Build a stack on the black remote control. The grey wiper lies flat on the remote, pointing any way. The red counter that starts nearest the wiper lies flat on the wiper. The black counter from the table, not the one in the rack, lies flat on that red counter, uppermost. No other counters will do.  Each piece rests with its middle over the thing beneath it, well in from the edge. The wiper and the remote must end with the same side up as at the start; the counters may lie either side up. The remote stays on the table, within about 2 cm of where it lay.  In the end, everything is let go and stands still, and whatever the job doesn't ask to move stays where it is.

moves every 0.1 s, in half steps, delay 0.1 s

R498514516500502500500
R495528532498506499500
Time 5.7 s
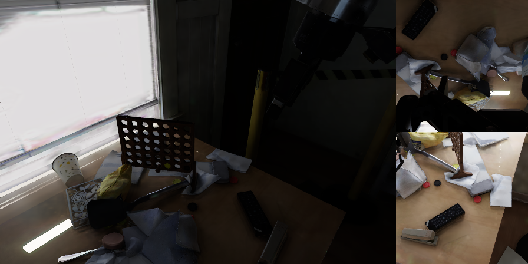C531 R535552364470595505443486419088e660487303

R491560567498514496500
R487586599495524494500
R480614629495534491500
R475630646493542487500
R472638653491548485500
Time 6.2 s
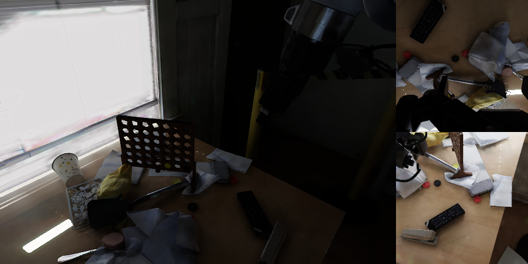C531 R536567379474596506432486428088e651487310

R466636654489552484500
R462632653489556484500
R461632655489558484500
R458632655489560484500
R458634655489560484500
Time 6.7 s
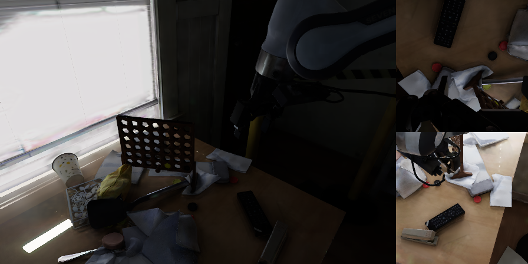C531 R534589401484599506412489453088e634490327

R457638656489558484500
R456642654489556484500
R458646652489552484500
R458648648491548483500
R459646638494538485500
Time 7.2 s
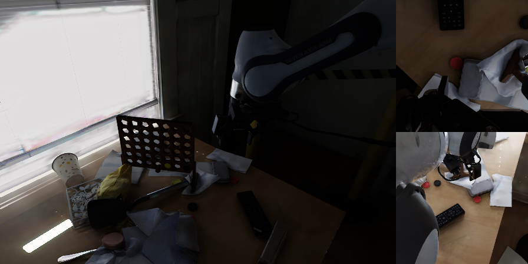C531 R529615426494600503401494487088e615505348

R459642628494530488500
R463620600496520492500
R466598580498512493500
R471568553498506496500
R476544537
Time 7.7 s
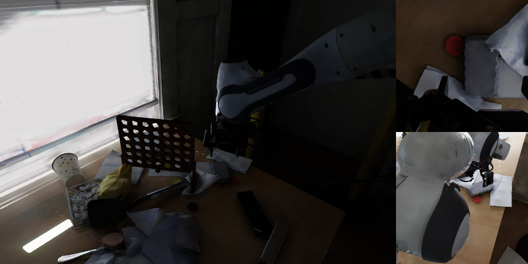C531 R524641444499600500400499502088e602527363

R482524524
R486514517
R492506514
R494504511
R497502508
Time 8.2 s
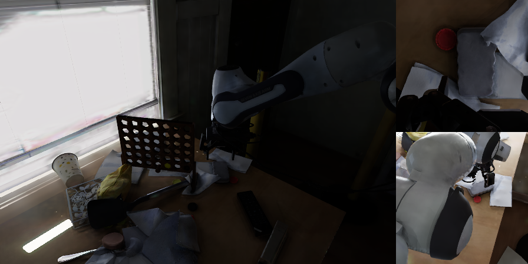C531 R522644447499600501400499502088e600534366

R498500506
R498500506
R499500504
R498502506
R501502506
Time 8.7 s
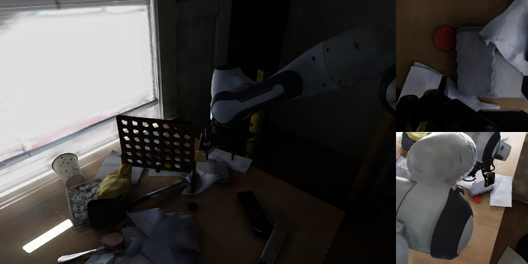C531 R522644447500600500400500503088e600535366

R501502506
hold
hold
hold
hold
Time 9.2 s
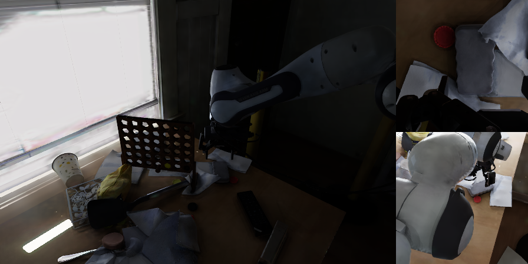C531 R522645448500600500400500503088e599536366

hold
R505514496500500500489
R511528496500500500489
R512548494500498500491
R511562496
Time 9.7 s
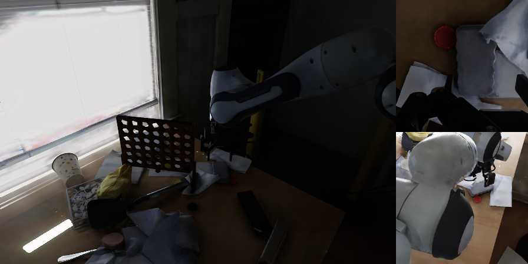C531 R522646448501600499400501503077e599537367

R506562499
R502556501
R499540502
R496526505
R496512505505498504500
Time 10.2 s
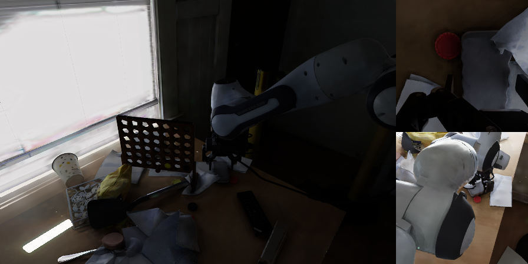C531 R524656446502600498400502504077e598541368

R495506506505498504500
R495502506
R496502505
R496502505
R496502505
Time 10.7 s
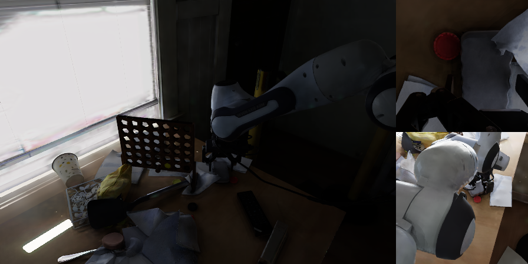C531 R524657447501600499400501504077e598541368

R499504502
hold
R502502497
hold
hold
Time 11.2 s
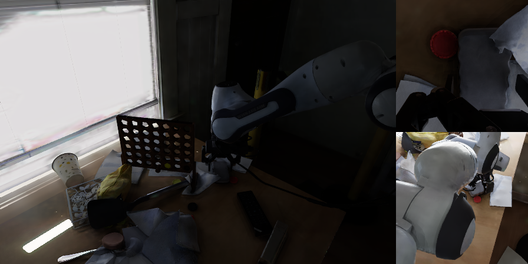C531 R523658447500600500400500504077e598541368

R501496498
R501496498
R501496498
R501496498
R501496498
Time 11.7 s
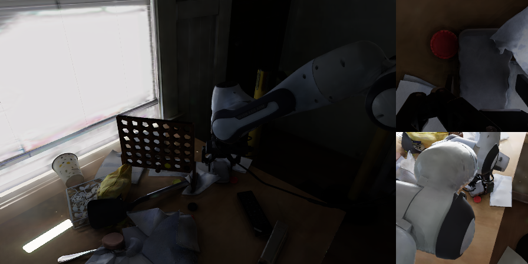C531 R523657447500600500400500503077e598541368

R501496498
R501496498
R501496498
R501496498
R503498500
R502500497
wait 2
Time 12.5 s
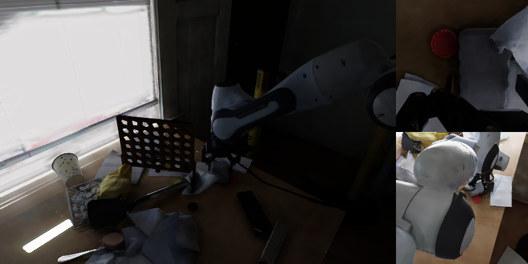C531 R523657447500600500400500503077e598541368

hold
hold
hold
R500500500500500500460
R500500500500500500460
R500500500500500500460
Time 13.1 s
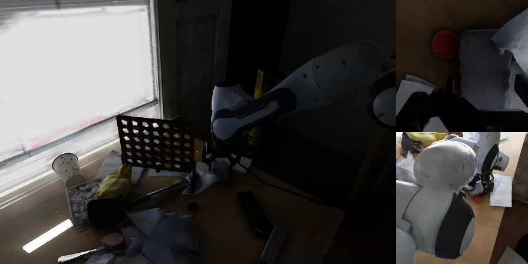C531 R523657447500600500400500503064e598541368

R500500500500500500460
R500500500500500500460
R500500500500500500460
R500500500500500500460
hold
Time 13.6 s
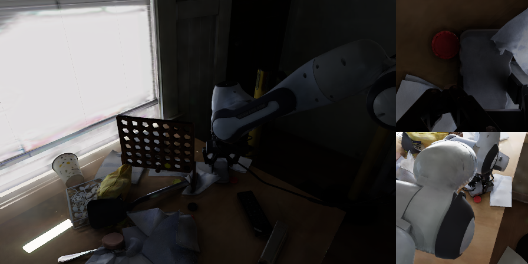C531 R523657447500600500400500503054e598541368

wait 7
R505490509
R511482519
R521476529
R529472535
R538464527
R542456515
R550442475496498499490
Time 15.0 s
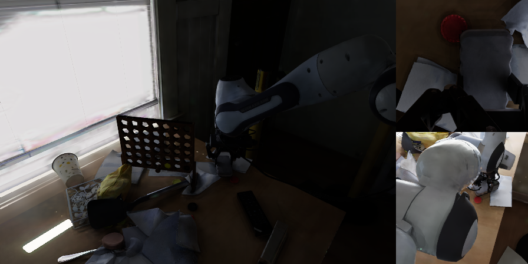C531 R528652453500600502400500503054e601536367

R558430439496496499490
R555432393496492499490
R551436363497488500490
R543454338499486502490
R538468327499484502490
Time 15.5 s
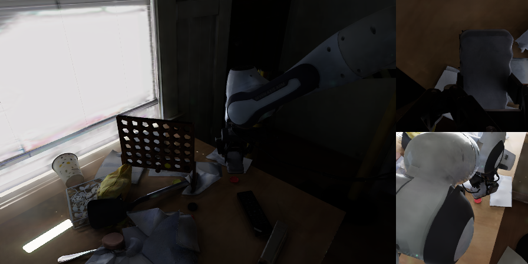C531 R535642439501600500400501498054e606521361

R538484324500484503490
R537494329502484501490
R536508343502486501490
R532518358502490501490
R524526392
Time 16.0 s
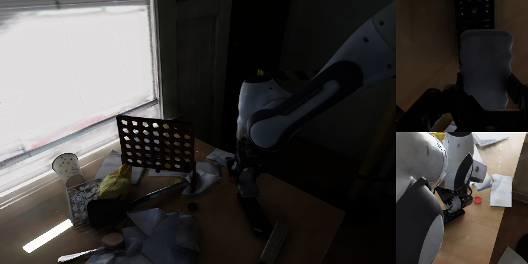C531 R541642408502600499401502486054e611507349

R516532424
R509530456
R502526478502504504490
R496518492502504504490
R491514498502504504490
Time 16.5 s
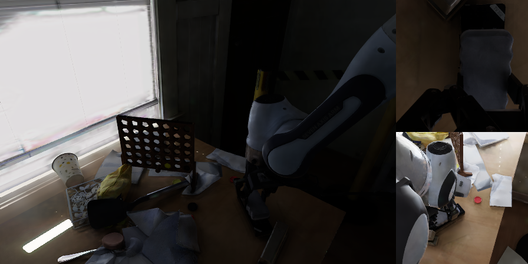C531 R544648398502600499401502484054e612504345

R488510503503504502490
R486506505
R484506505503504502490
R484504505502506504490
R484506505502506504490
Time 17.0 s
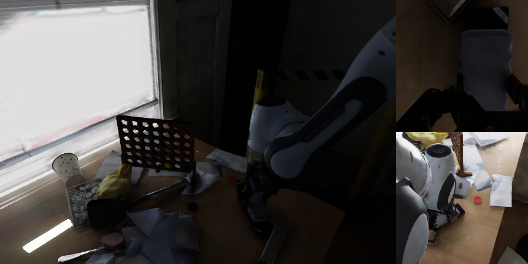C531 R545648397501600499401501484054e612504345

R486506505500506503490
R488506503
R490506503
R492506504
R494504505
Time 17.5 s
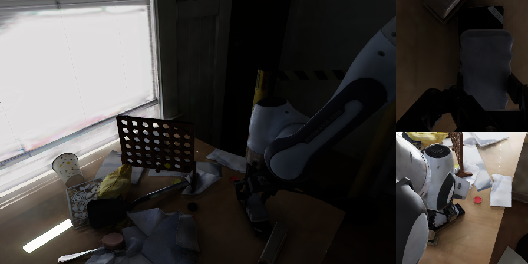C531 R544649397500600500401500486054e612504345

R495502506
R497502508
R499500504
hold
hold
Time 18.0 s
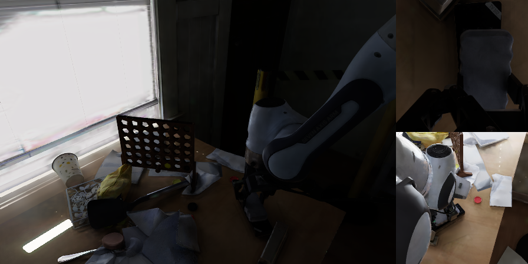C531 R543649398500600500401500487054e611505345

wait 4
R506500499
R508504499
R508504499
R508504499
R508504499
R507504498
R507504498500498500530
R504502498500498500530
R503502500500498500530
R502500501502498501522
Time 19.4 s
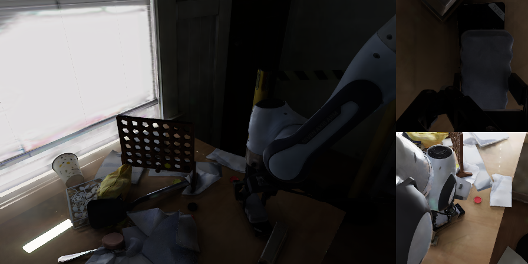C531 R544650398500600499401500486071e611505346

R502500501502500501513
hold
hold
hold
hold
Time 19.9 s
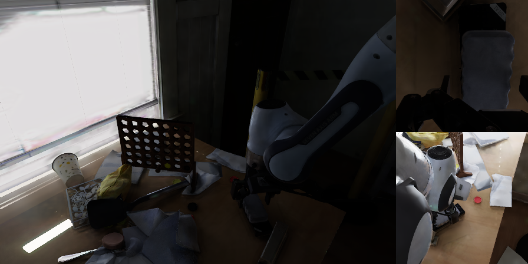C531 R544650398500600500401500486084e611505346

hold
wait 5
R498476499
R498456499
R493436525500492500484
R490422548500482497484
